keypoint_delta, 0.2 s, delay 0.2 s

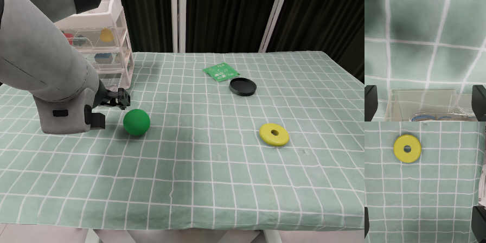R 197 29 246, -2 100 -2, -4 -2 -100, 85. L -193 308 342, -6 83 55, -100 -1 -9, 78. Camera 343, 1 73 69, 100 -1 0

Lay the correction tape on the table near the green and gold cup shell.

L485451505529503493449509484
